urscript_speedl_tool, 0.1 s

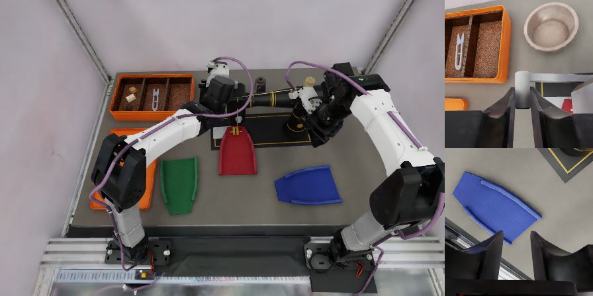R 265 681 406, -23 96 16, 69 5 72, 35. L -74 679 572, -14 45 88, 98 22 4, 17. Camera 858, -3 87 49, 100 4 0

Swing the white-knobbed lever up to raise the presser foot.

speedl(in_tool([0.019, -0.083, 0.081, 0.23, 0.16, -1.33]), a=5) # right
rq_move(168) # right
speedl(in_tool([-0.009, 0.000, 0.003, -0.02, -0.01, -0.02]), a=5) # left
rq_move(250) # left
